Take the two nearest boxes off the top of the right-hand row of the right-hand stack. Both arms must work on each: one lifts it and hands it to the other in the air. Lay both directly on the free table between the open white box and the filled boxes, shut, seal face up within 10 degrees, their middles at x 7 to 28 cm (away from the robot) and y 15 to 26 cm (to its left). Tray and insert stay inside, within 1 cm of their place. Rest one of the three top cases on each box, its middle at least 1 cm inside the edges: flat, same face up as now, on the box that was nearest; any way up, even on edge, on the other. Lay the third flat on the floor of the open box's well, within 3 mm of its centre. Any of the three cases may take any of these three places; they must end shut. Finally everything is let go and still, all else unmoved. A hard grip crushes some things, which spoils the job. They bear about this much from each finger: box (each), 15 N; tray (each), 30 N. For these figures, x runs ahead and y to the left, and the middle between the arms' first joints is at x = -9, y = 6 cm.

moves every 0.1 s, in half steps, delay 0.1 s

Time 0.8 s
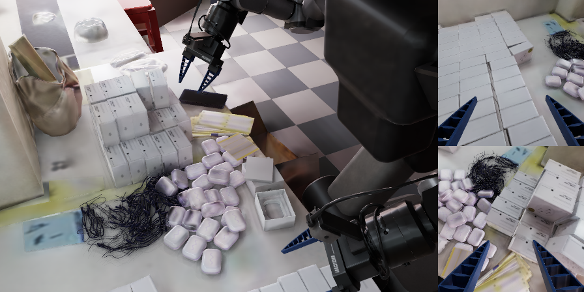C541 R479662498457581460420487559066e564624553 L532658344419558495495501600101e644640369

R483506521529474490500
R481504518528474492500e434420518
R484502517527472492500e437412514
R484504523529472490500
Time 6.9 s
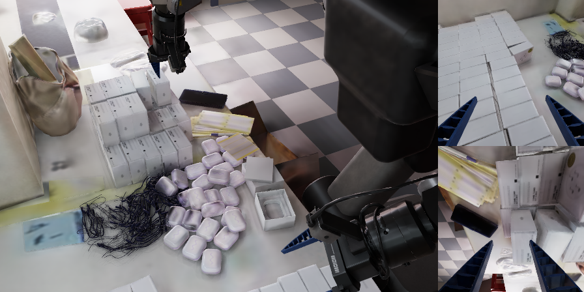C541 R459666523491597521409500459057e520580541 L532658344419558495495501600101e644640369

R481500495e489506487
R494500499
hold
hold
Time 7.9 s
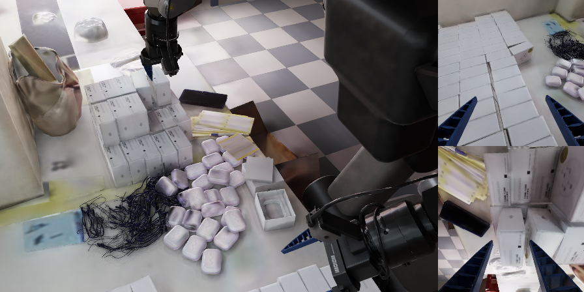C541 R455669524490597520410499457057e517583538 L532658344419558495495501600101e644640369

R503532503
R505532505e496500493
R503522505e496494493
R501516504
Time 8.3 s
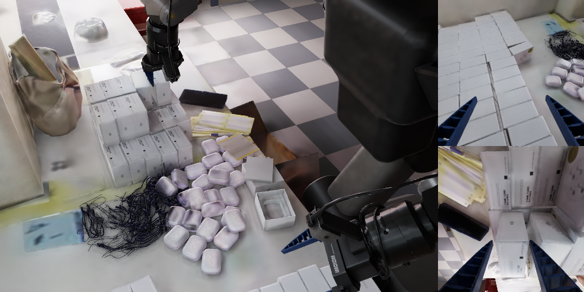C541 R455675524490597520410500457057e517584538 L532658344419558495495501600101e644640369

R501522502
R506520501
R503510503500500498495
R500504500500498498495
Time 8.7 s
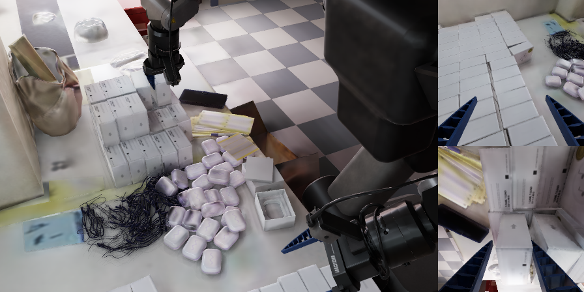C541 R455678525490597520410500457056e517584537 L532658344419558495495501600101e644640369

R500502500500500500492
R502502500500500500492
R502500500500500500492
R501500502500500500492
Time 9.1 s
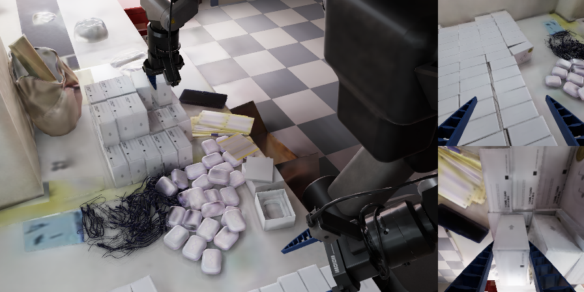C541 R455678524490597520410500457045e517584537 L532658344419558495495501600101e644640369

R501500502500500500493
R500500500500500500495
R500500500500500500495
R506458501500500500506
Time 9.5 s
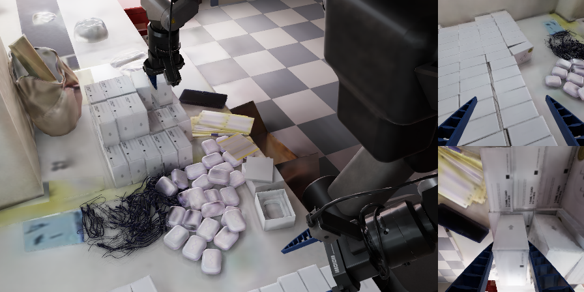C541 R456678525490597521410500457045e517584538 L532658344419558495495501600101e644640369

R511416505
R512398491490506500500
R518408474480512499500
R523424462474516498500
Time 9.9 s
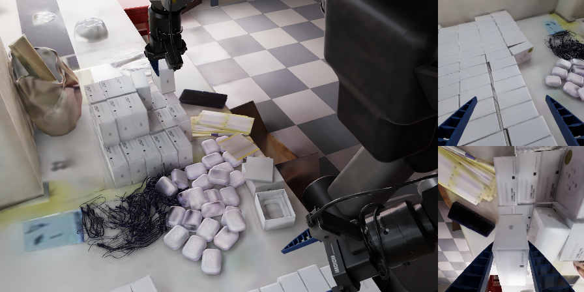C541 R459664524493598516409500459045e520578541 L532658344419558495495501600101e644640369

R524436458472518498500
R525440456470520497500
R525440456470520497500
R525442456470520497500
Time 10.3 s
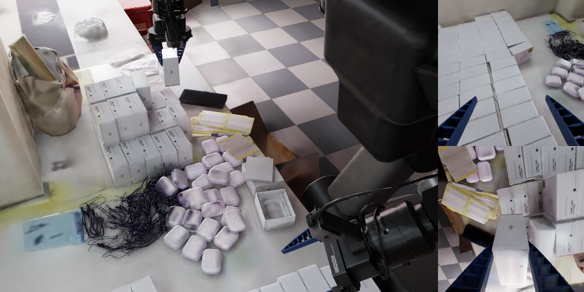C541 R465651515496600496404495473045e525572546 L532658344419558495495501600101e644640369

R525442456468518497500
R512464474482510500500
R501486494
hold
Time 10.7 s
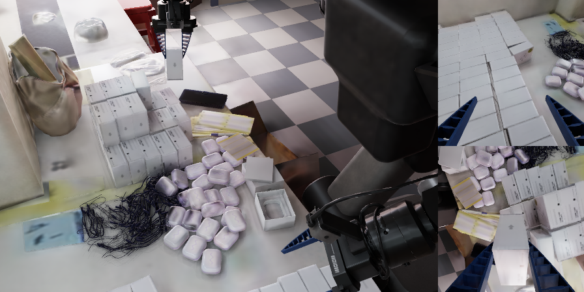C541 R469643509497598481402494484045e530569549 L532658344419558495495501600101e644640369

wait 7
R497502497e497502497
R494508488500502500500e493506494
R490518473500506502500e486510491
R485528458499508504500e480516487
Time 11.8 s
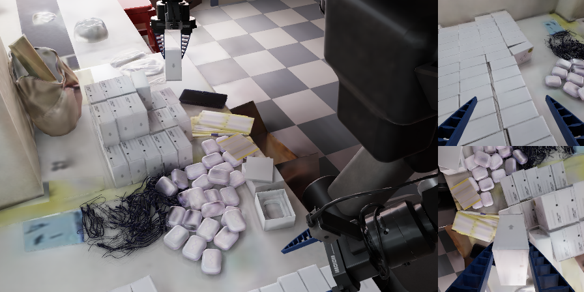C541 R467643507495598481401493485045e529570548 L532658344419558495495501600101e644640369

R485536443499508504500e475520482
R486540427497510505500e470526479
R487544413495510505500e471530477
R493546400490510506500e467536474
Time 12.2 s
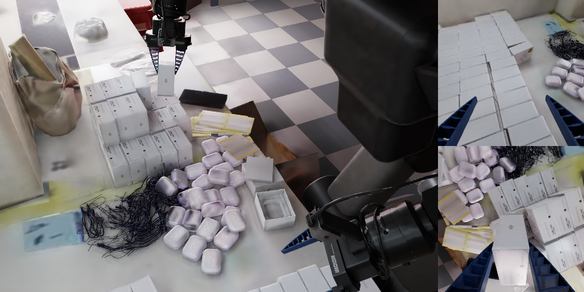C541 R463650495489597480401488494045e524574545 L532658344419558495495501600101e644640369

R498546387486512507500e469540472
R507542374481512504500e472544471
R515538364475512502500e472548469
R523530357471512501500e477550468
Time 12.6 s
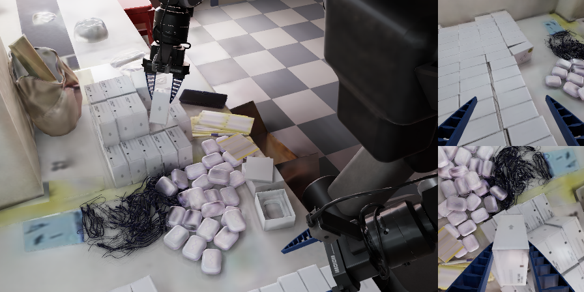C541 R462658472482594471402483506045e518582539 L532658344419558495495501600101e644640369

R536522356468512497500e479552468
R544512356466510494500e483552467
R551502362464508494500e487550468
R555492369463508491500e490548471
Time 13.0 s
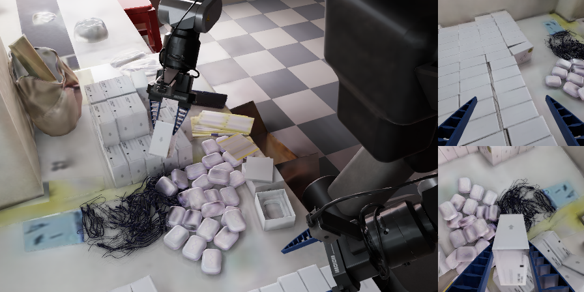C541 R468660443479585452403487520045e514591533 L532658344419558495495501600101e644640369

R556486382464508487500e494546474
R556480394468506486500e496542474
R551478411472504487500e497536477
R545478428476502490500e500530484
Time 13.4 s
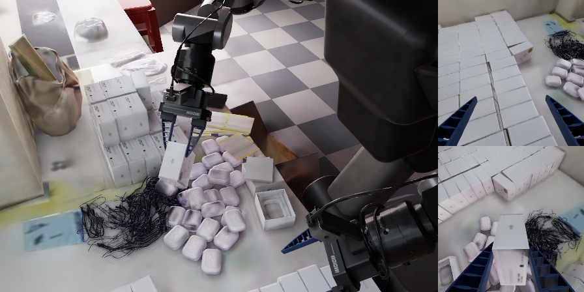C541 R478656420481572434404501528045e513600528 L532658344419558495495501600101e644640369

R534484450481502492500e500522490
R521492472489500493500e501514494
R509498490e501506496
R505500497
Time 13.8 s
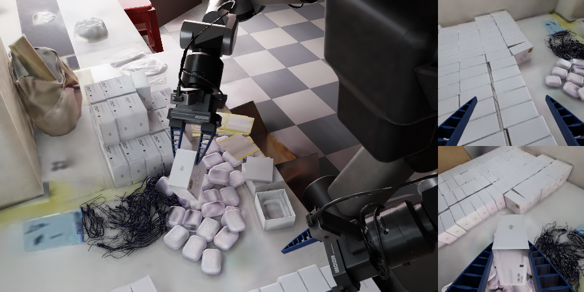C541 R483653411484566426404508528045e513603526 L532658344419558495495501600101e644640369

hold
hold
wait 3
L490500506502500500500e497502497
L467500525509502506500e484506490
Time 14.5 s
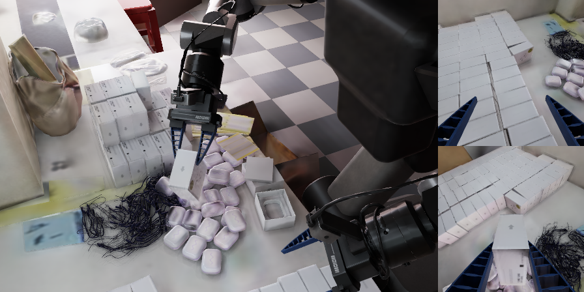C541 R484653411484565426404509528045e513604525 L532658344419558495495501600101e644640369

L434496552518506510500e468510480
L412496580525508514500e451514470
L397492605529512515500e440514466
L398496628532516512500e433512462
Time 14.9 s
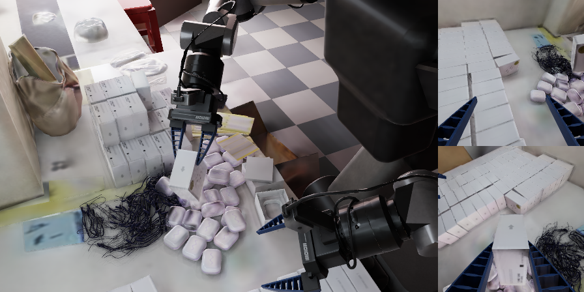C541 R484653411484565426404509528045e513604525 L518657356414551506498486599101e637642365

L403494642530518511500e425508460
L418498647529520507500e427504462
L437502646526522504500e428498467
L457506632522520501500e435494470
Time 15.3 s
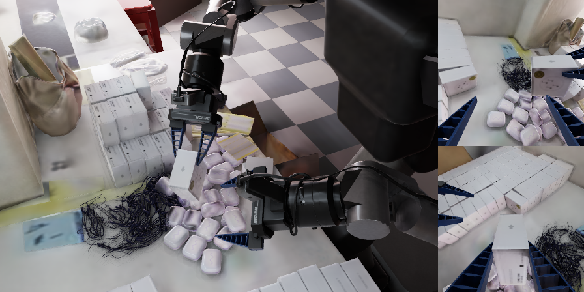C541 R484653411484565426404509528045e513604525 L500657384413542527511464593101e623643358

L474510613516518500500e448492476
L486510585511514498500e459494482
L495506550506508499500e476496490
L498502518e489498495
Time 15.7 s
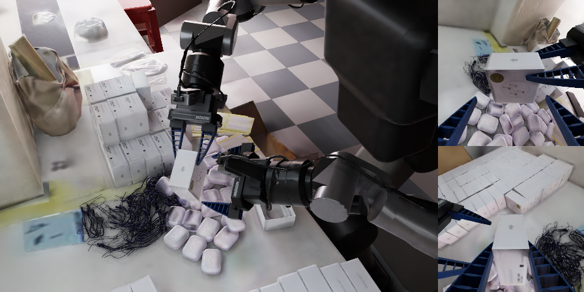C541 R484653411484565426404509528045e513604525 L495658405417538541521453586101e614642354

hold
hold
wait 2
L491504502
L482508506
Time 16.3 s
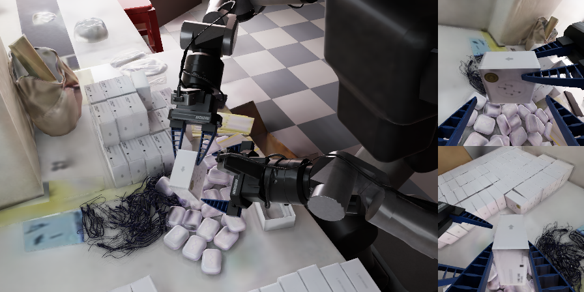C541 R484653411484565426404509528045e513604525 L494659406417538541521453586101e612642354

L480506508500500502500
L482504508
L484504507499500504500
L490502506
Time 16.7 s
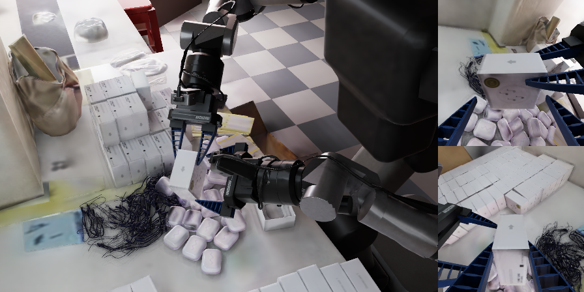C541 R484653411484565426404509528045e513604525 L491660407416537541521454586101e610643355

L490504506
L488502506
L488502507
L490502506
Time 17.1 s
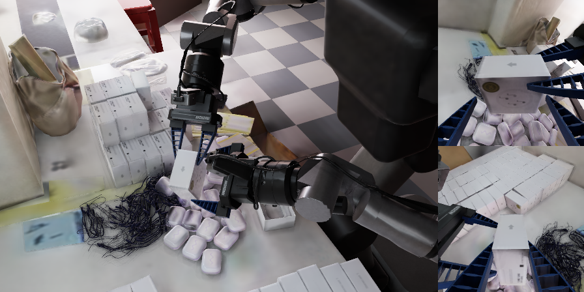C541 R484653411484565426404509528045e513604525 L489661407416537540521454586101e608644356

L490502506
L490502506
L492502506
L493502504
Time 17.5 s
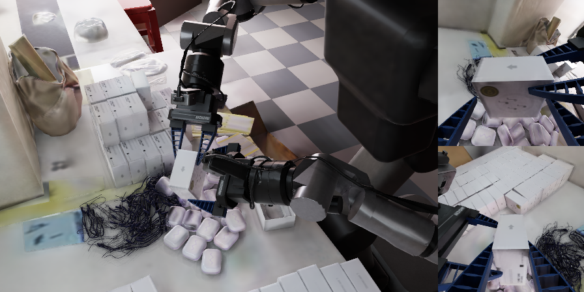C541 R484653411484565426404509528045e513604525 L487662408416537540521454586101e606644356

L493502504
L492502506
L492502508
L490500506
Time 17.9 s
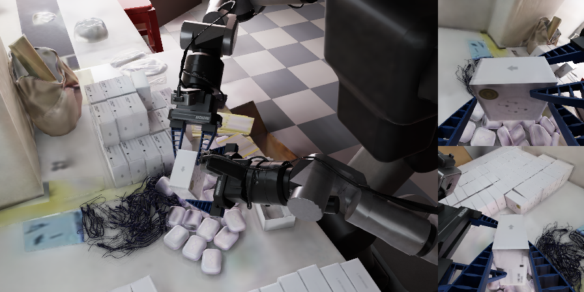C541 R484653411484565426404509528045e513604525 L486663409416537540521454586101e605645357

L490500506
L490502506
L495502505
L497500503501500502495
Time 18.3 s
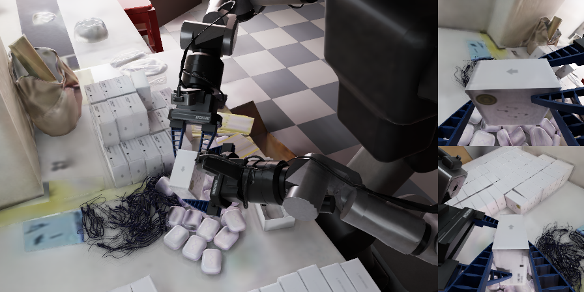C541 R484653411484565426404509528045e513604525 L484663409416537540521454586101e604645358

L499498504501500502495
L501502502500500500492
L501502502500500498492
L501502502500500498492
